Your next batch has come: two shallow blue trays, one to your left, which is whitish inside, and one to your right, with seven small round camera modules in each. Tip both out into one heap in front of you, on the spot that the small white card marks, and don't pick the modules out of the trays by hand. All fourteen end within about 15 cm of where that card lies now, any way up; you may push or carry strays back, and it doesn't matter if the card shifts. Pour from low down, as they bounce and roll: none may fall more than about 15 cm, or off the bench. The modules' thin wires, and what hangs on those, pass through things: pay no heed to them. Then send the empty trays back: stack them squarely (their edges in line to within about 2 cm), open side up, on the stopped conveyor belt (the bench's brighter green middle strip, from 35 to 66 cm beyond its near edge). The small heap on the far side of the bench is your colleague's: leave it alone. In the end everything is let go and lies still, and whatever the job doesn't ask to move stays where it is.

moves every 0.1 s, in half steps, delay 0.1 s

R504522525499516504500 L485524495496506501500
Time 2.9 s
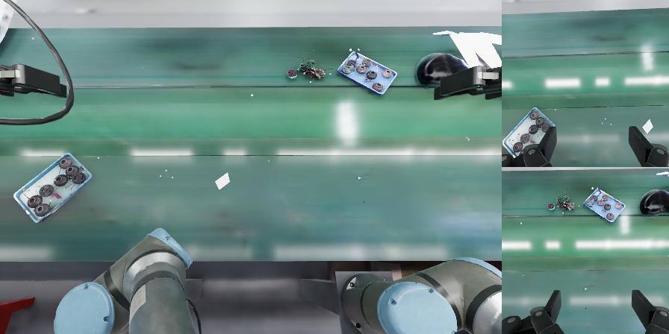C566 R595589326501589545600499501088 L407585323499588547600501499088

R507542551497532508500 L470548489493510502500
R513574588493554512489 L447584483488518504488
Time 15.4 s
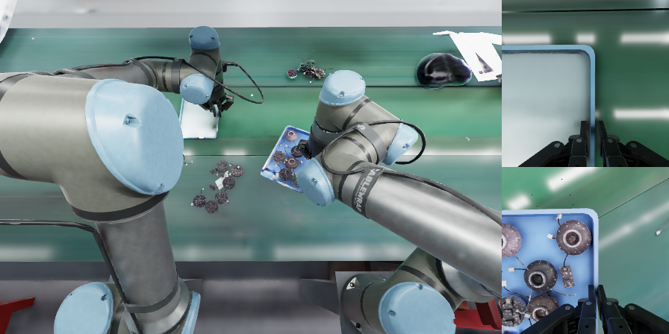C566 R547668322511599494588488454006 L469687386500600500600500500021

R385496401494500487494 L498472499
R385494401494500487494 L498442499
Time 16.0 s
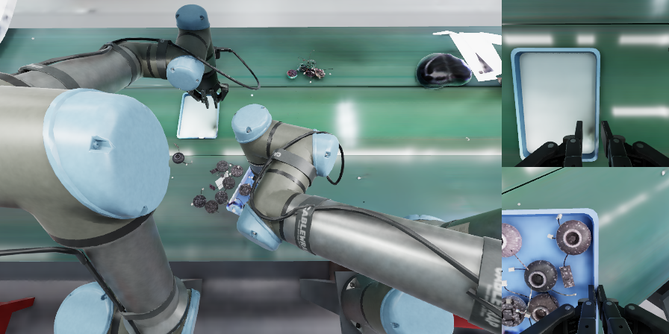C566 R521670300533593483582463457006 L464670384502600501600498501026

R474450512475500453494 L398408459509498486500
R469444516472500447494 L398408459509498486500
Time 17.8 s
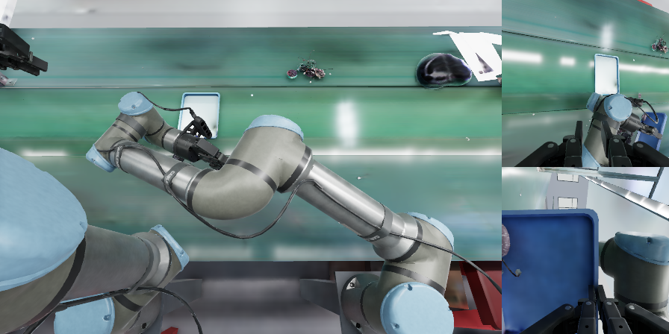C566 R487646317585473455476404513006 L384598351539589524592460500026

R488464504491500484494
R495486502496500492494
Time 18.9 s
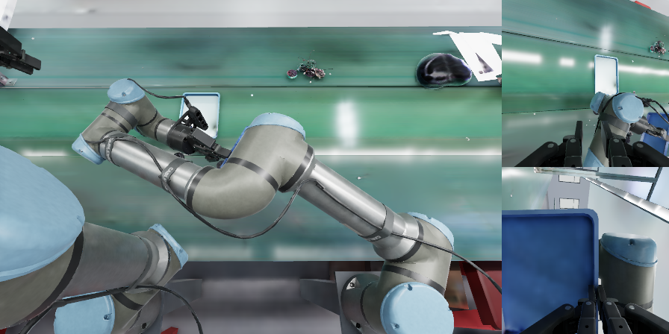C566 R487637318588482456484402509006 L383597350539589524591459501026

R495512568516490561494
R488530581514488560494
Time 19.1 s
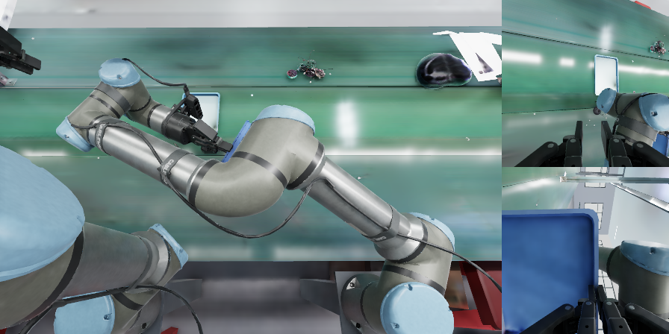C566 R487636323591502458503400503006 L383597350539589524591459501026

R488530581516486561494
R487534583514488560494
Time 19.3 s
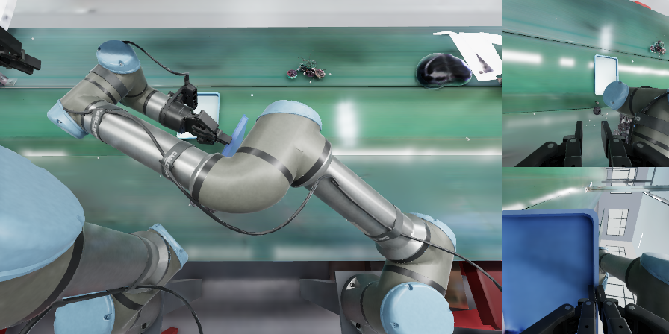C566 R486640331590521462523403499006 L383597350539589524591459501026

R487536583516488563494
R485542584514488562494
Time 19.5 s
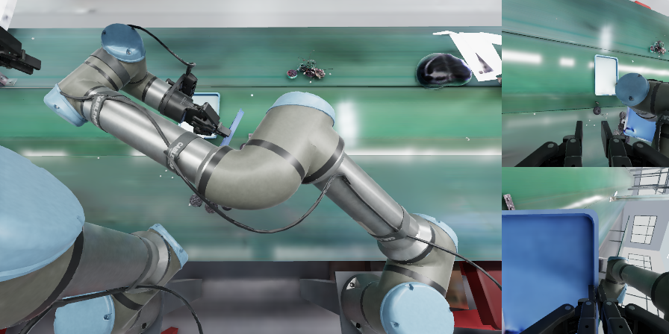C566 R485643338585540467541409496006 L383597350539589524591459501026

R482542585516486561494
R479546588514486560494
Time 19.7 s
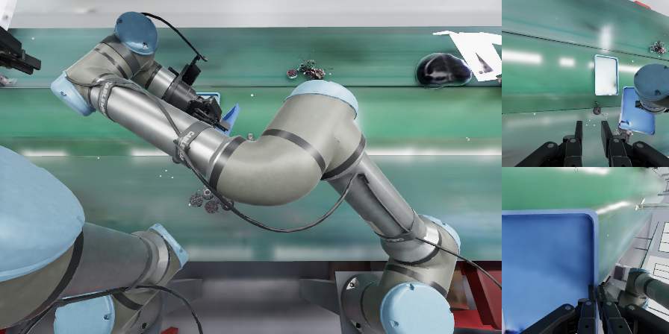C566 R483648346577558473559420494006 L383597350539589524591459501026

R479548588514488560494
R474552589514488560494
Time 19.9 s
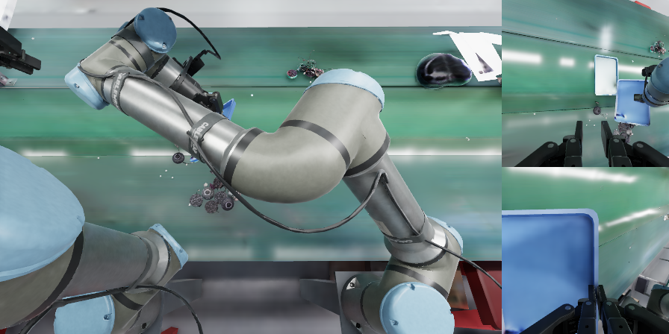C566 R481653354565573479574433493006 L383597350539589524591459501026

R472552590514488560494
R466554590516488561494
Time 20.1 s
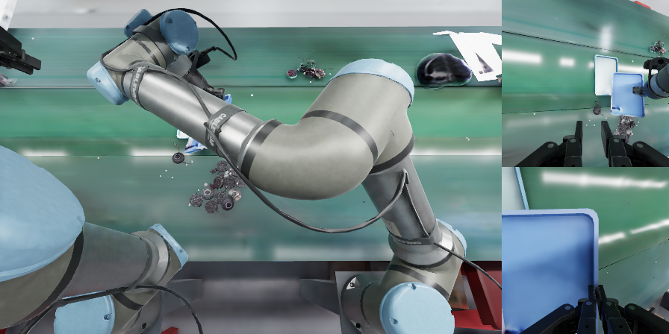C566 R478658362550585485586449494006 L383597350539589524591459501026

R464554593514488562494
R460558592514488560494
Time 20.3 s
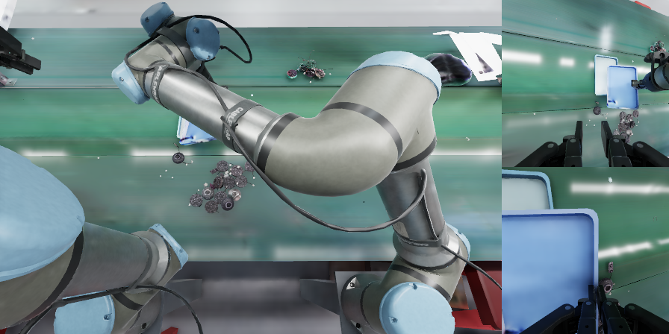C566 R475663371533594491594467495006 L383597350539589524591459501026

R459562591515486559494
R470572559511492540494
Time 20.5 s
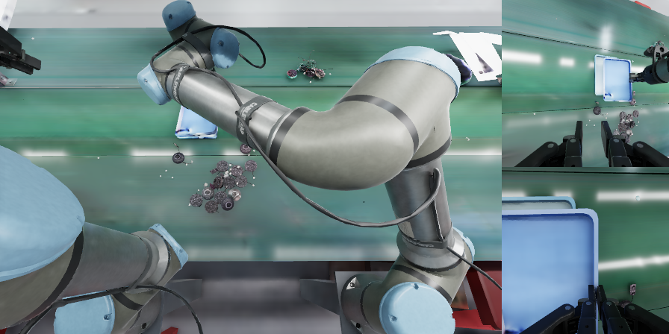C566 R471669380514599496599486498006 L383597350539589524591459501026

R485580531505496521494
R498570506
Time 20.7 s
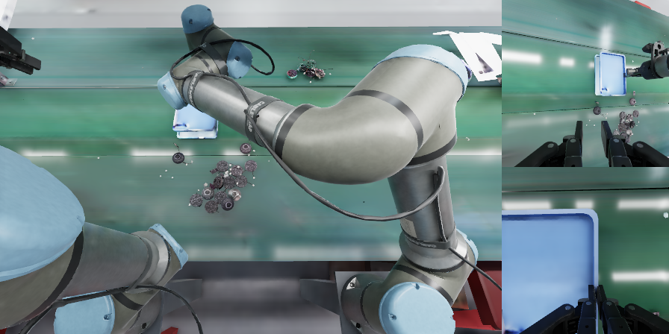C566 R468676385501600500600499500006 L383597350539589524591459501026

R501548503
R502522501
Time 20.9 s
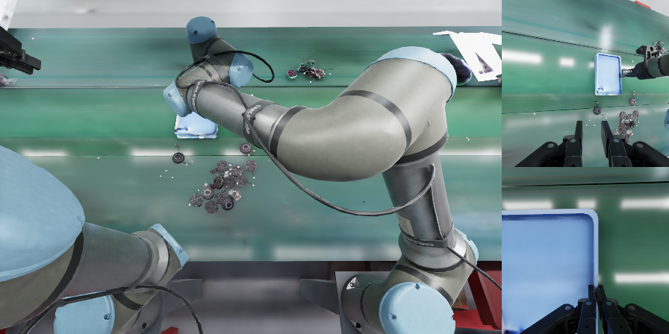C566 R468682385500600500600500501006 L383597350539589524591459501026

R502510501
hold
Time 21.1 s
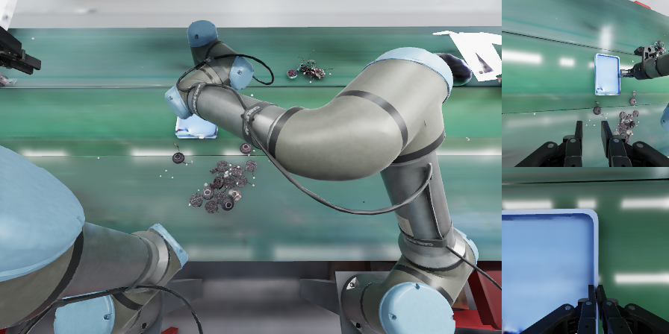C566 R468684386500600500600500501006 L383597350539589524591459501026

hold
hold
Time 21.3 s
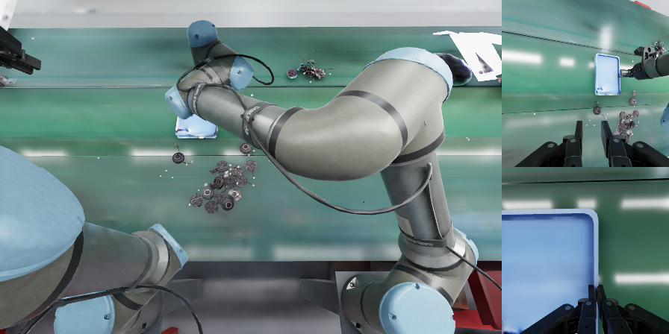C566 R468684386500600500600500501006 L383597350539589524591459501026

R502502501500500500520
R502502501500500500520
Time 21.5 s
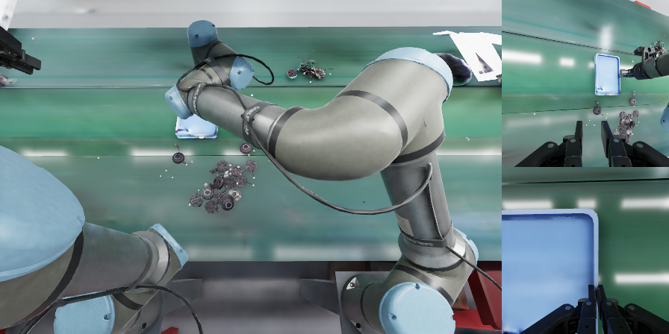C566 R468684386500600500600500501006 L383597350539589524591459501026

R502472501500500500520
R500442500500500500510
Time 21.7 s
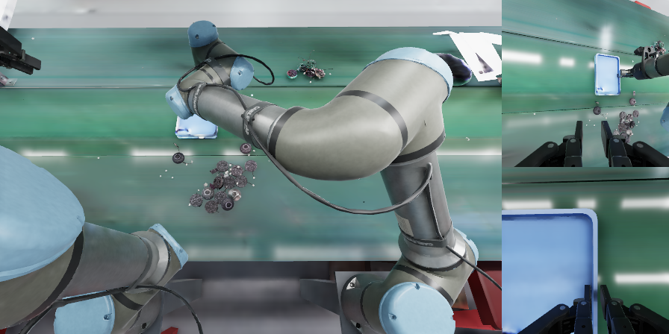C566 R468684386500600500600500501021 L383597350539589524591459501026

R476420472500490500506
R455420443502480501506
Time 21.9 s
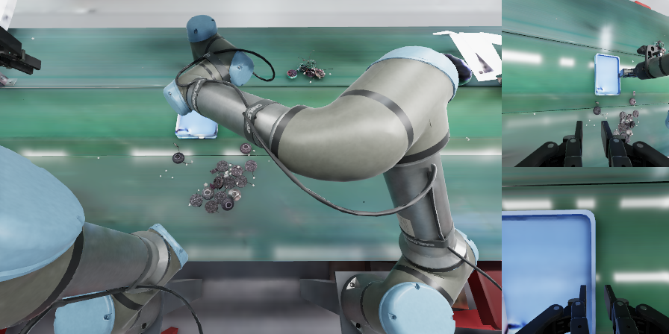C566 R468679385501600499600499501026 L383597350539589524591459501026

R430448407502468501515
R422476393500464500509
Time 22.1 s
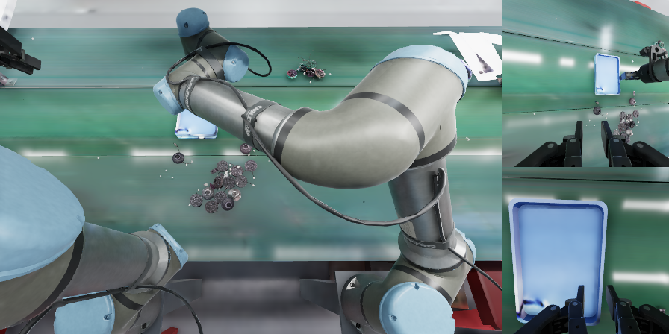C566 R464672379501600500600499508032 L383597350539589524591459501026

R414496384499462502518
R414496384499462502510
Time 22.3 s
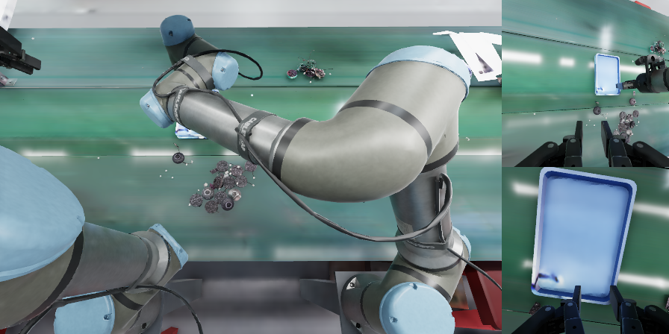C566 R457671369501600500598499520041 L383597350539589524591459501026

R416496385501462503518
R414496384502462501509
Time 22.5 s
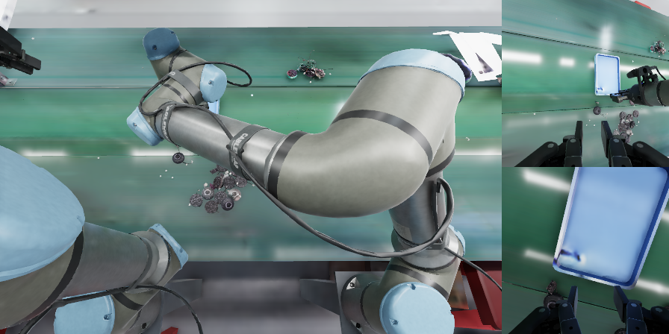C566 R449671358500600500595500532050 L383597350539589524591459501026

R428496404502468501513
R441494421500474500505
